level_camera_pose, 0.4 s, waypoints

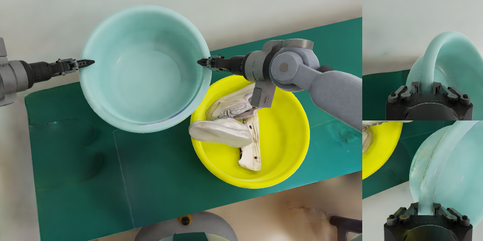R 65 755 412, -57 69 44, -81 -56 -18, 27. L -263 755 412, 63 59 50, 75 -64 -19, 28. Camera 1085, 0 95 30, 100 0 0
R516689353443569544419444482027 L434689353563559550575436481028

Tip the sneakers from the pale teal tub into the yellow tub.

R508697354442569543419444482000 L427698350563559550574436482000
